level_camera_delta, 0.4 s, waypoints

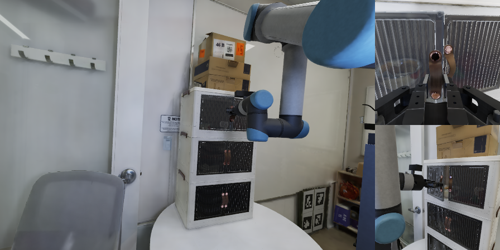R 254 -56 846, -7 14 99, 100 0 8, 20. Camera 628, 0 3 100, 100 -6 0

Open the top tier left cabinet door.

R496499480500509500480
